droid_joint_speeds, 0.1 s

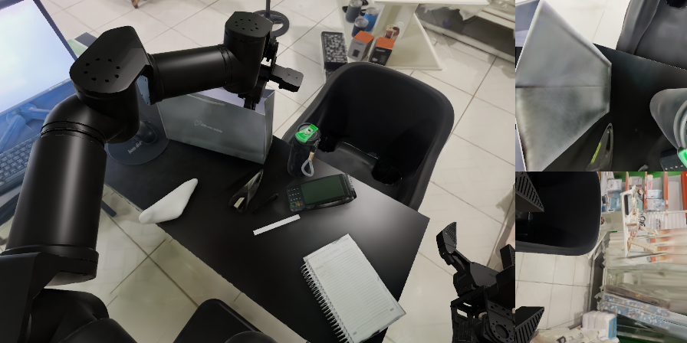R joints 2 -8 -4 -120 -7 37 8, 591 -245 140, 96 13 -26, 14 -99 0, 108. L joints -102 44 -112 -68 12 43 -82, 552 387 135, -6 14 -99, -95 -32 1, 19. Camera 129 50 763, 42 29 -86, 58 -82 0

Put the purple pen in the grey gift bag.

[0.00, 0.00, 0.00, 0.00, 0.00, 0.00, 0.00, 0.00, -0.04, 0.02, 0.00, -0.03, -0.02, 0.02, -0.01, 0.81]
